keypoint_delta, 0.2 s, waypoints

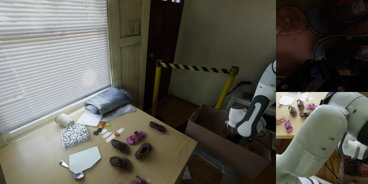R 702 830 599, 17 96 -20, -81 1 -59, 31. Camera 754, 2 52 85, 100 -3 0

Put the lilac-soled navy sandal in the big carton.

R502509500509500509488500495
